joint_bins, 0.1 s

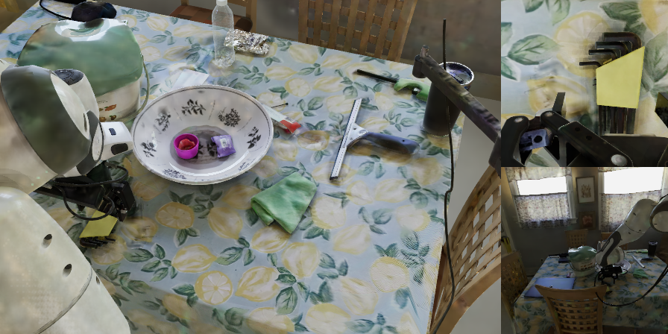R joints 21 32 -30 -119 26 143 22, 571 -95 60, -2 0 -100, 73 68 -1, 88. Camera -213 -7 966, 60 -33 -73, -49 -87 -1

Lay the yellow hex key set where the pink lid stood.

128 128 128 128 128 128 128 255
